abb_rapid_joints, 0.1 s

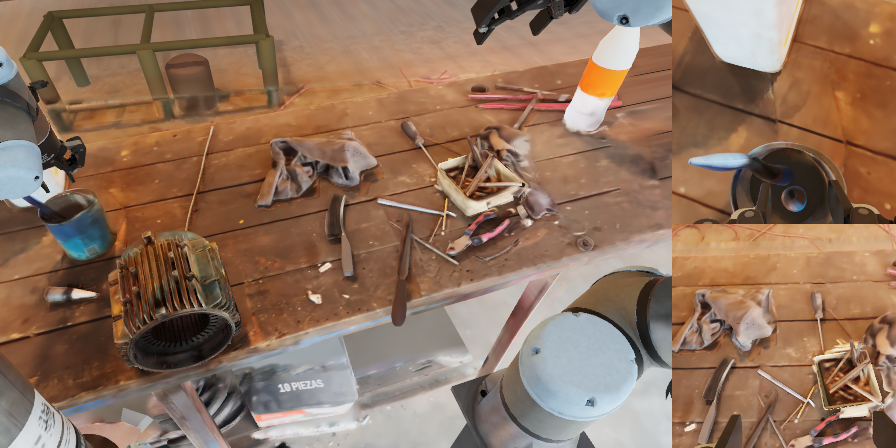R joints -72 -53 -111 -77 81 15, 376 -413 447, 52 0 -86, 0 -100 0, 88. L joints -84 -99 -114 -34 96 -13, 602 308 175, 38 14 -91, 34 -94 0, 42. Camera -127 -3 715, 64 -21 -74, -30 -95 0
T_ROB_R: MoveAbsJ [-72.0,-52.7,-110.8,-76.6,80.9,15.2], vmax, fine, tool0;
T_ROB_R: g_MoveTo 87.6;
T_ROB_L: MoveAbsJ [-83.7,-99.2,-114.1,-33.6,95.6,-12.7], vmax, fine, tool0;
T_ROB_L: g_MoveTo 42.1;

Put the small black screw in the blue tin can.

T_ROB_L: MoveAbsJ [-83.7,-99.1,-114.0,-33.7,95.6,-12.8], vmax, fine, tool0;
T_ROB_L: g_MoveTo 42.0;
